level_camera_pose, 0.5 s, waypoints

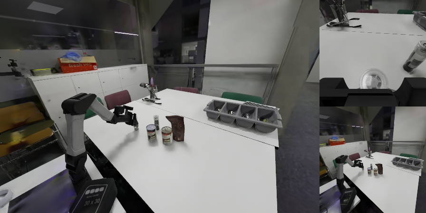R -245 515 815, 52 44 73, 82 -1 -57, 42. Camera 586, -3 41 91, 100 6 0
R439629454552544573582499443042

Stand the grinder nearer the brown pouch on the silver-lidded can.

R439629454552544573582499443060
